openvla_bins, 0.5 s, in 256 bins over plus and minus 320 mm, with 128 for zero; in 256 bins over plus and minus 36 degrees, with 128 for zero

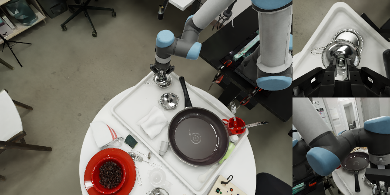R 86 -128 1055, 2 44 90, 99 8 -6, 16. Camera 1017, -1 -44 -90

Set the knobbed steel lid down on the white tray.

100 148 128 128 123 119 0
